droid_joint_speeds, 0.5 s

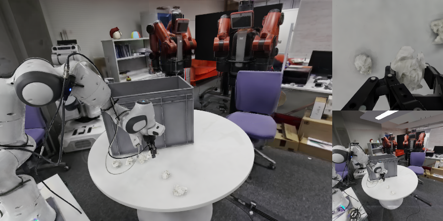R joints -45 25 32 -124 -14 149 20, 570 -113 122, 8 7 -99, 40 91 10, 46. Camera 63 -768 745, 64 65 -40, 69 -72 -7

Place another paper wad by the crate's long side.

[0.17, 0.21, 0.00, 0.20, -0.08, 0.03, -0.03, 0.93]
